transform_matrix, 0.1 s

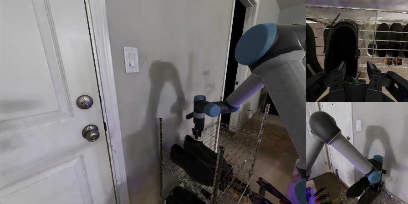R 593 -148 -13, -1 -3 -100, 10 -99 3, 41. Camera 154 553 466, 79 -55 -26, -58 -81 -4
matrix: 0.995 0.096 -0.007 0.593 0.096 -0.995 -0.032 -0.148 -0.011 0.031 -0.999 -0.013; gripper: 0.041

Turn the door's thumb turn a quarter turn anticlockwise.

matrix: 0.995 0.097 0.000 0.595 0.097 -0.995 -0.036 -0.147 -0.004 0.036 -0.999 0.008; gripper: 0.042
